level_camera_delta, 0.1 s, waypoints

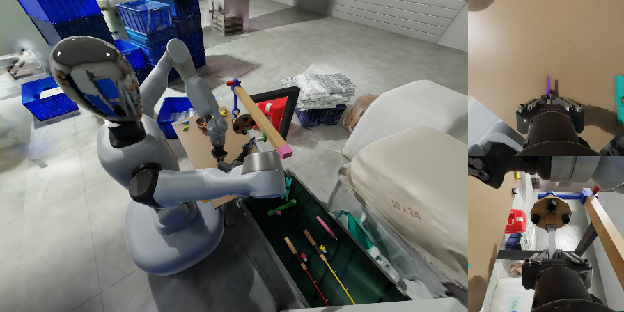R 102 686 700, 42 -1 91, -1 -100 0, 18. L -85 886 696, 0 100 0, 95 0 -33, 9. Camera 1304, 0 76 65, 100 0 0

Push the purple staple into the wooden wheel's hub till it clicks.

R500500500500500500482 L500480500500499499491
